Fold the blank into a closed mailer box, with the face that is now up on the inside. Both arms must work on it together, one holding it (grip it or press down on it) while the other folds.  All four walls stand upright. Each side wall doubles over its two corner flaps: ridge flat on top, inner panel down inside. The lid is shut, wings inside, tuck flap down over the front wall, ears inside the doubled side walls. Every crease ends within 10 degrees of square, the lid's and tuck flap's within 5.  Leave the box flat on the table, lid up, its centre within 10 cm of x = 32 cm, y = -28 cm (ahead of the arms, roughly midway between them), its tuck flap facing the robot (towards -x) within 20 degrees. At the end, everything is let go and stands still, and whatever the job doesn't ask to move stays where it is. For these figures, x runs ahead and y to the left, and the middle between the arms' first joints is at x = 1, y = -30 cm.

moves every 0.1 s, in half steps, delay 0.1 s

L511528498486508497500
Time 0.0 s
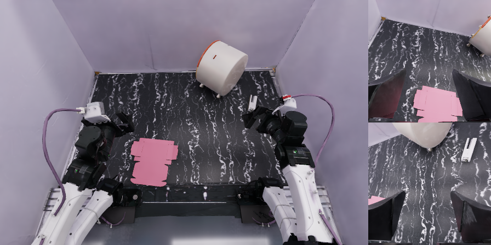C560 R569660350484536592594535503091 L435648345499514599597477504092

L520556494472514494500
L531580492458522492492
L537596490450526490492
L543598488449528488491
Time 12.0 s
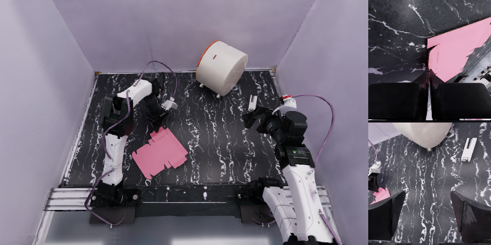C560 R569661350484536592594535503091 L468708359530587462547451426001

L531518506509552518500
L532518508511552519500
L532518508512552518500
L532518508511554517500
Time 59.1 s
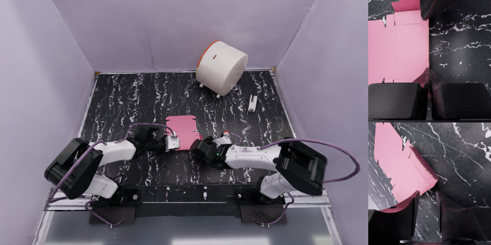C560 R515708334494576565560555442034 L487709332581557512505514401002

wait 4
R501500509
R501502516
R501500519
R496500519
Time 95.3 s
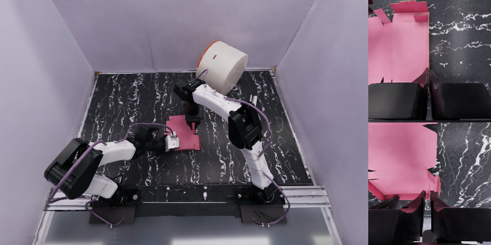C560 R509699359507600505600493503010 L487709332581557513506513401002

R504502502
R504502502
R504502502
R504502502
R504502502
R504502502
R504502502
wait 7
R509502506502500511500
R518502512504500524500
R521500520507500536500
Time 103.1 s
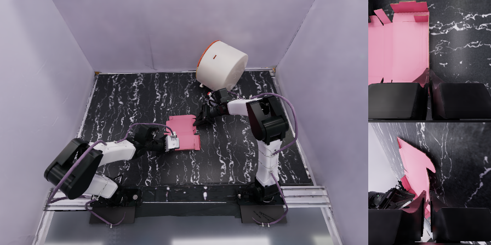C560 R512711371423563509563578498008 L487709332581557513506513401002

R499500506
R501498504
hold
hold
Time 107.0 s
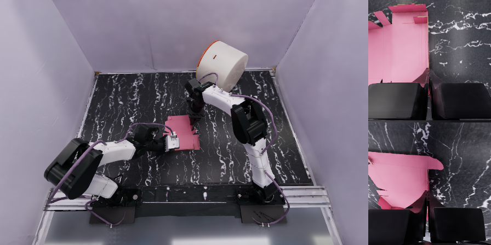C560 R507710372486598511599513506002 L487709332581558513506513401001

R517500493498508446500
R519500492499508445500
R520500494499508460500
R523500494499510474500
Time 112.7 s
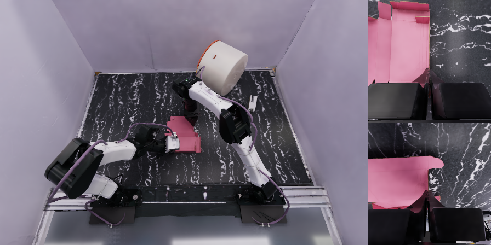C560 R509704365512599499599488504001 L488709330582557510504511401001

R498518511505498497500 L497500507
R501520531512500497500 L497498507
R502520532512500497500 L497498507
R501520531512500497500 L497498507
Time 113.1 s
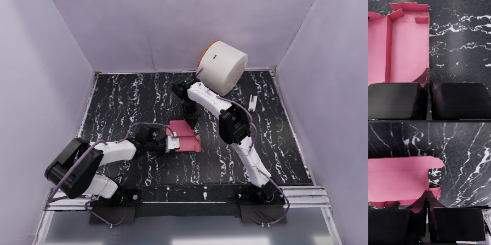C560 R508704363512599496599488507001 L488709330582557510505511401001

R503520529512502497500 L499498506
R503516527511502495500 L498500504
R503510522509502496500
R504504514506502498500
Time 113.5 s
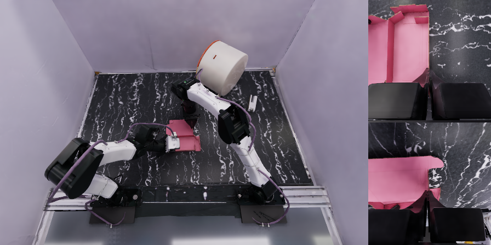C560 R508706365513599499599487507001 L487709331581557511505512401001

R504498509
R503498508
R502498506
R501498504
R498500504502500499500
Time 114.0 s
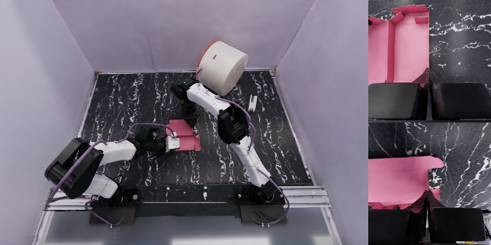C560 R508706365513599500599487507001 L487709331581557512505513401002

hold
R496500501498500501500
R497502495
R497502492494500502500
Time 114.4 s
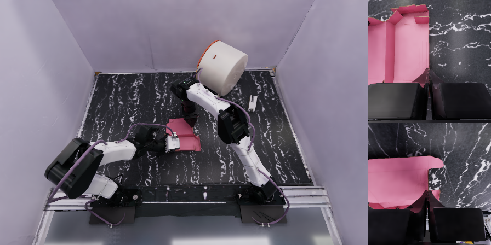C560 R508706367514599502599486506001 L487709331581557512505513401002

R496502491494500502500
R496502491494500502500
R498500489492500503500
R498500489492500503500
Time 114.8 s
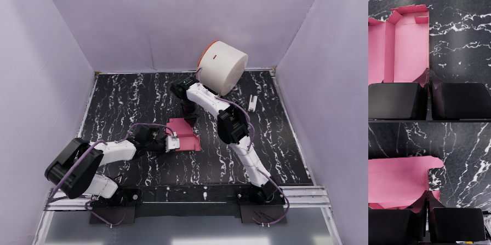C560 R508706367514599503599486506001 L487709331581557512505513401002

R497500488492500503500
R497500488494500502500
R498500489495500503500
R498500489495500503500
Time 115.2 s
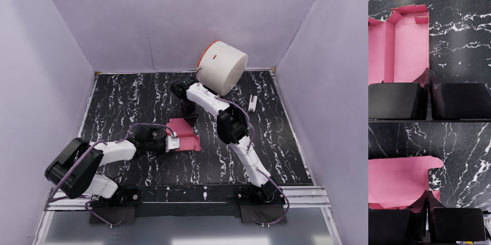C560 R508706367514599502599486507001 L487709331581557512505513401002

R498500489
R499500491
R500500493
hold
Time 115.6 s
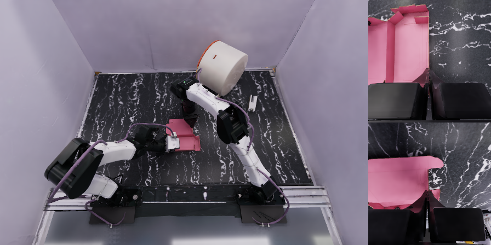C560 R508706365513599499599487507001 L487709331581557512505513401002

hold
R498498508
R498498508504498499514
R498498508504498499507
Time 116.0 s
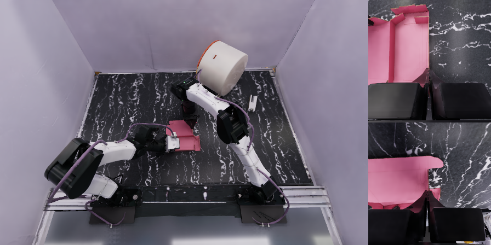C560 R508707365513599498599487507002 L487709331581557512505513401002

R498496508504500499505
R497496507
R496496508
R496496508
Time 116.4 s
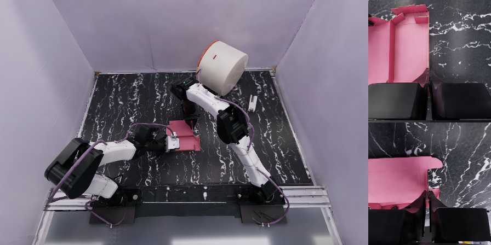C560 R508707365514599498599486509005 L487709331581557512505513401002

R494496506
R494496506504502502505
R494496506502502503505
R496496505
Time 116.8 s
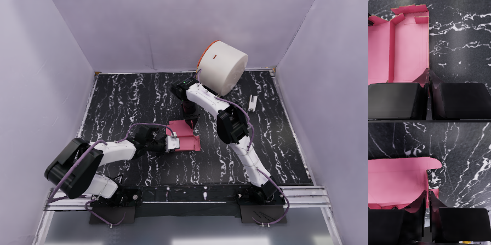C560 R508707365514599499599486509009 L487709331581557512505513401002

R495496503
R495498503
R497498502
R496486501
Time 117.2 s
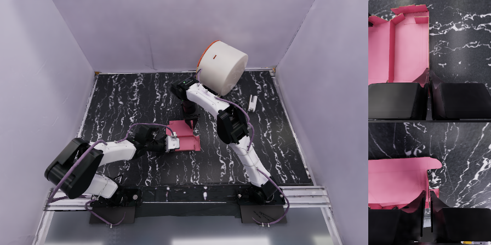C560 R508707365514599499599486508009 L487709331581557512505513401002

R495476496
R494466494
R499464488
R504476485495500496500
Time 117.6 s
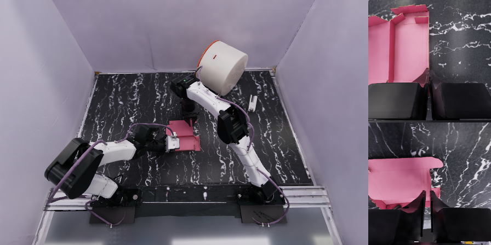C560 R507702367511599502599489507009 L487709331581557512505513401002

R508488483492500496500
R511500483492500496500
R509504484492500496500
R506506487493500497500
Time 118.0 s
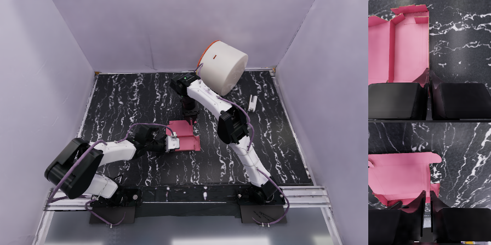C560 R507700367511599502599489507009 L487709331581557512505513401002

R506506487493500497500
R506506487493500497500
R505506489495500496500
R503506491
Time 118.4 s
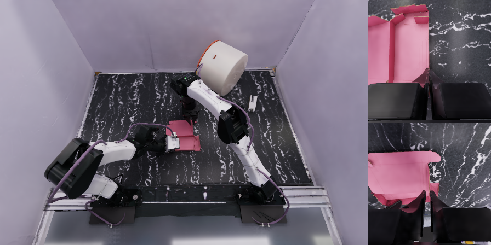C560 R507700366512599501599488507009 L487709331581557512505513401002

R502506492
R499506496
R499506496
R498506497
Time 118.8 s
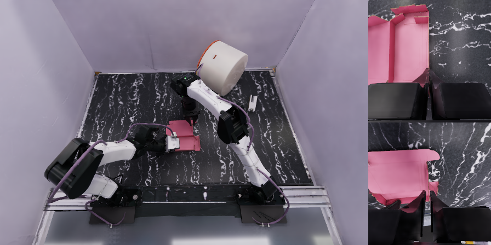C560 R508700366513599500599487506009 L487709331581557512505513401002

R499506498
R499506498
R499506498
R499504498
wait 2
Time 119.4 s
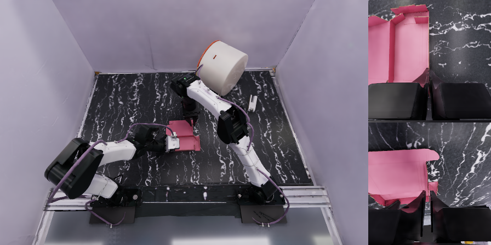C560 R508701365514599499599486507009 L487709331581557512505513401002

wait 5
R507496500510500515500
R516494499519502526500
R520480501531504539500
R499444532549504556500
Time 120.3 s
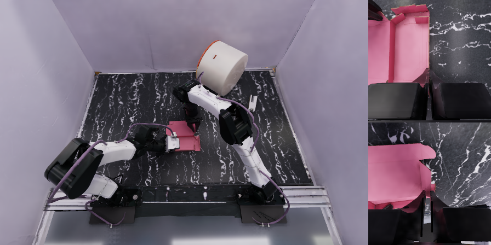C560 R512707359511599498599489506011 L487709331581557511505513401001

R501442538550504558490
R498452547552504559490
R484474549543502546500
R500500500500500500500
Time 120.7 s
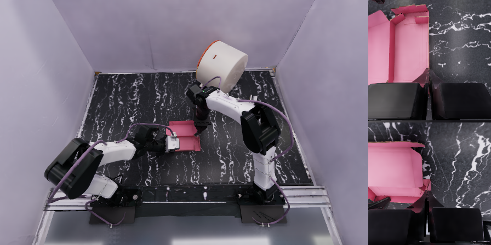C560 R518704357491599512600508501000 L487709331581557511505513401002

R500500500500500500500
R504498495
R511494495
R503480508507502503500
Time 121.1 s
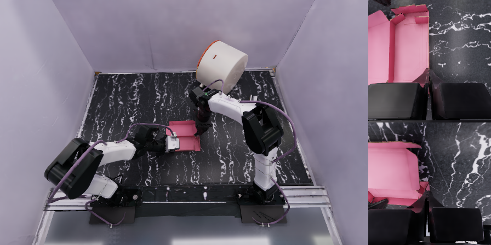C560 R518707355494599508600506501000 L487709331581557511505513401002

R499476513508502504500
R499476513508502504500
R500460514508502504500
R502446513508502504500
R503434512508500504500
R502424513508500504500
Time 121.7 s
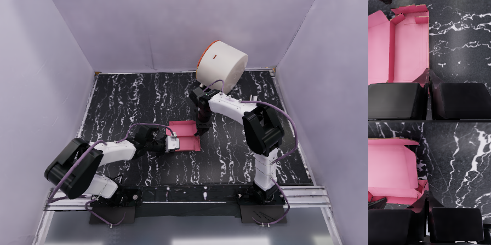C560 R518704355493599509600507501000 L487709331581557511505513401002

R495436511513500506500
R492452506518500505500
R491468501522502504500
R490482499525504505500
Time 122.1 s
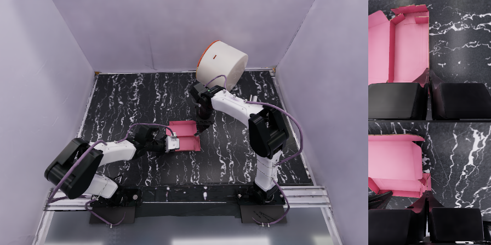C560 R518698355491599514600509501000 L487709331581557511505513401002

R484488501527502504500
R478488507531502506500
R477484513533504507500
R478484514533504507500
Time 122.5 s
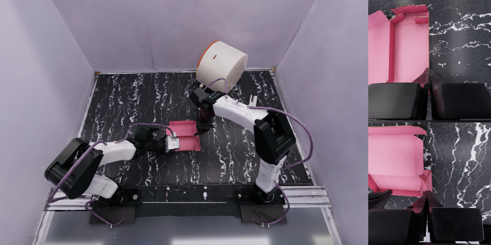C560 R517698352490597522600510502000 L487709331581557511505513401002

R477482516533506507500
R475482517534506508500
R477484516534506508500
R477482516536506507500
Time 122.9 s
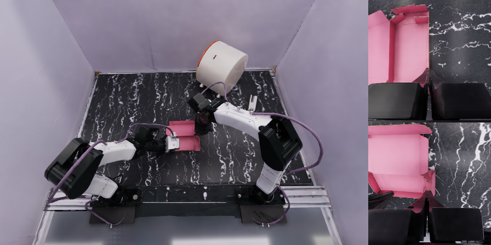C560 R515698350489594532599511502000 L487709331581557511505513401002

R476480518536506507500
R474478519536506507500
R477478520534506508500
R477478520534506508500
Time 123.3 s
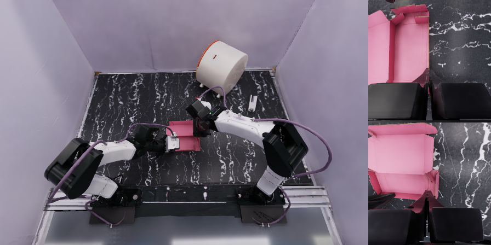C560 R512698349488590542599512504000 L487709331581557511505513401002

R478478517535506510500
R476478518535506510500
R480490521530506509500
R482502527524506508500
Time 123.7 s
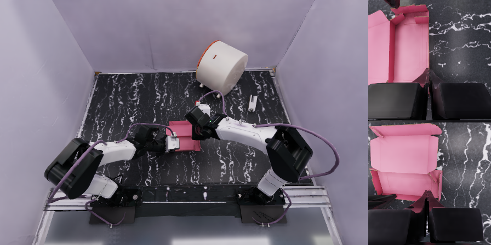C560 R510699347486585551599513505000 L487709331581557511505513401002

R486514529519506507500
R487522528515506504500
R486528526512504504500
R487534523511504502500
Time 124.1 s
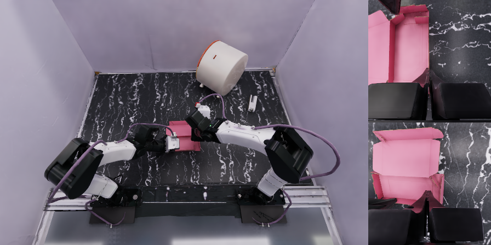C560 R510702349485582555599516504000 L487709331581557511505513401002

R489532519508504502500
R491520523508504502500
R490508528508504502500
R491502533508502502500
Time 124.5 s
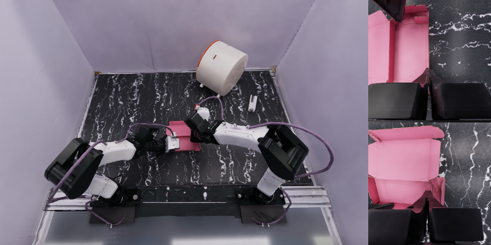C560 R509705349485582555599516504000 L487709331581557511505513401002

R493502536507502500500
R492500539507502500500
R489496541508502502500
R486490540509502503500
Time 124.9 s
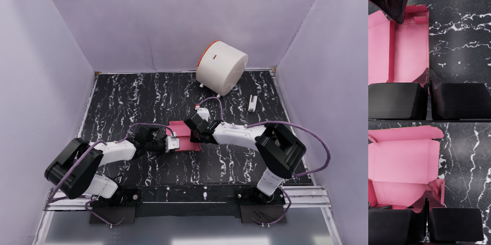C560 R510708350486583554599514503000 L487709331581557511505513401002

R484486537509500503500
R483484533509500503500
R484486530509498503500
R486486529509500503500
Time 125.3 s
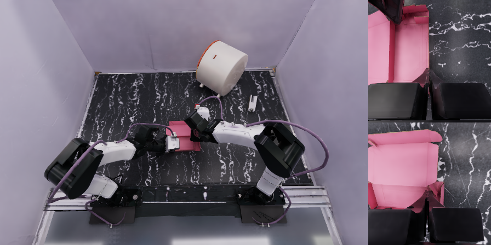C560 R510707351486583555599515503000 L487709331581557511505513401002

R486488529509500503500
R486488526509500503500
R491492518508500502500
R498496511
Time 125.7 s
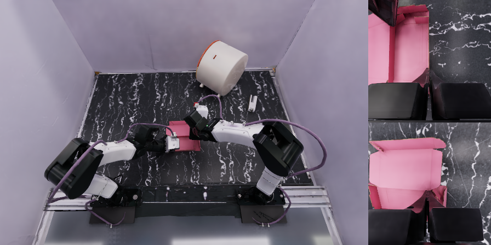C560 R508706354484581557599516504000 L487709331581557511505513401002

R502498506
R502500503
hold
hold
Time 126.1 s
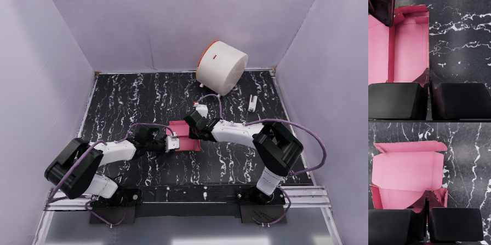C560 R508706355484580558599516504000 L487709331581557511505513401002

hold
hold
hold
hold
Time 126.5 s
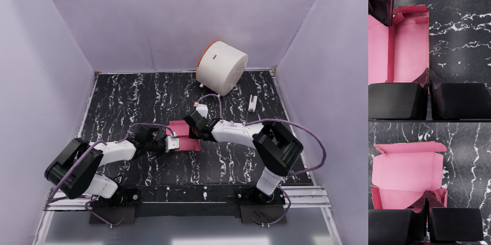C560 R508706355485579559599516504000 L487709331581557511505513401002

R501502487495500496500
R502504474491502494500
R503504476491502494500
R502510474492502496500
R502516477493500497500
R500520478493500497500
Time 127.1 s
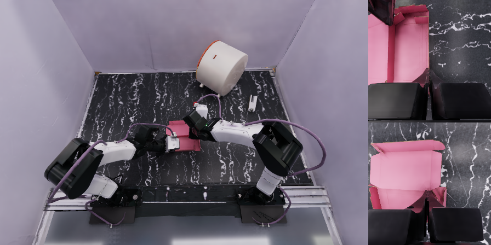C560 R508706354487580558599514503000 L487709331581557511505513401002

R502524477493500497500
R503522479494500499500
R503518479494500499500
R502518484493500500500
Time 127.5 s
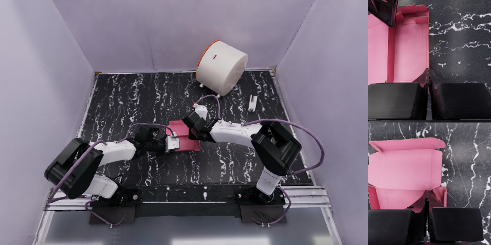C560 R508707354487580558599513503000 L487709331581557511505513401002

R502518489493500500500
R502518492493500500500
R502516496493500500500
R503514498493500500500
R498508501
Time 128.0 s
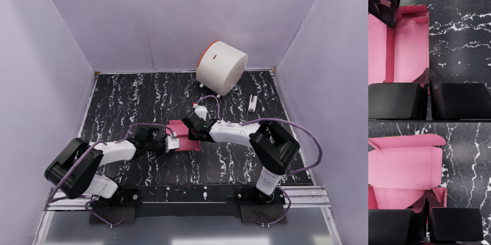C560 R508709354488581557599512503000 L487709331581557511505513401002

hold
R496498501
R496498498
R496498498
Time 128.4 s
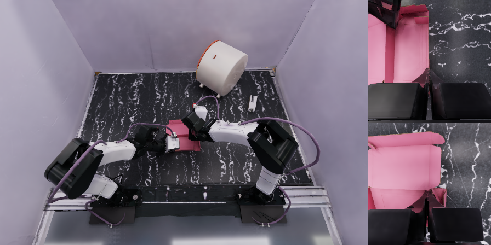C560 R508709354489581557599512502000 L487709331581557511505513401002

R496498498
R496498498
R496498498
R496498498
R496498498
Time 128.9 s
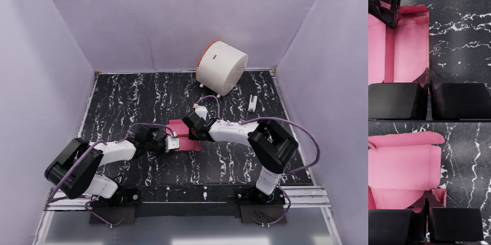C560 R508709354488582556599513502000 L487709331581557511505513401002

R496498498
hold
R501500497
R502500496
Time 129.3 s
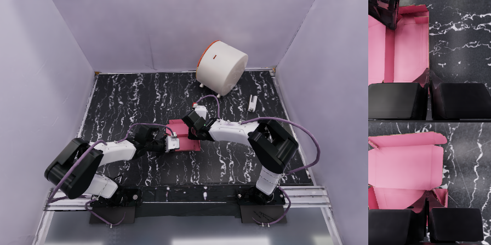C560 R508709354487582556599514502000 L487709331581557511505513401002

R502502496
R502502496
R502502496
R502502496
hold
R502494492
R503486486
R504470488
R504452492
